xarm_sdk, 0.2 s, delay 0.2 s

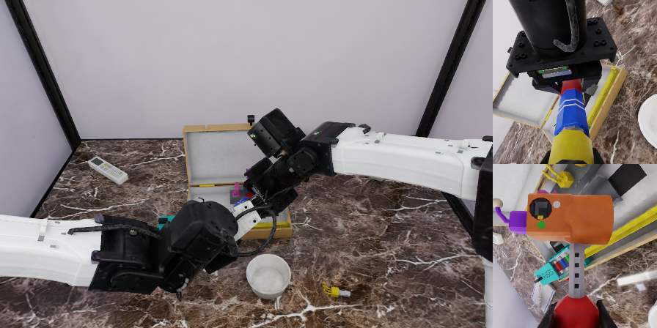R 329 -10 143, 34 43 -83, -55 -62 -55, 30. L 228 38 192, 83 -33 -45, -56 -54 -63, 30. Camera -169 -1 663, 76 0 -65, 0 -100 -1
right.set_servo_cartesian([329.0, -10.3, 143.4, -146.6, 1.5, -40.6])
right.set_gripper_position(265)
left.set_servo_cartesian([227.7, 37.6, 192.5, -125.5, -39.2, -87.7])
left.set_gripper_position(271)

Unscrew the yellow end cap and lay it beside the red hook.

right.set_servo_cartesian([326.8, -8.3, 143.7, -146.6, 2.2, -40.1])
right.set_gripper_position(155)
left.set_servo_cartesian([225.1, 36.3, 193.8, -171.8, -63.3, -31.8])
left.set_gripper_position(171)
